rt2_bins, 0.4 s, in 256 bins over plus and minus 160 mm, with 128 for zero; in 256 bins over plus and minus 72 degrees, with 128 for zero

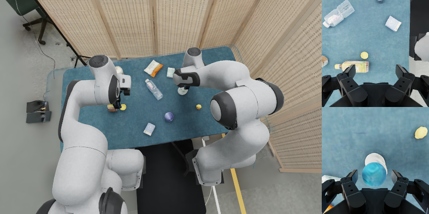R 506 -151 111, 0 0 -100, -100 0 0, 70. L 324 246 304, -2 0 -100, -100 0 2, 85. Camera -37 44 1114, 35 -2 -94, -5 -100 0

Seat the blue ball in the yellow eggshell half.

0 128 128 128 128 128 128 120 127 137 128 128 128 128 0
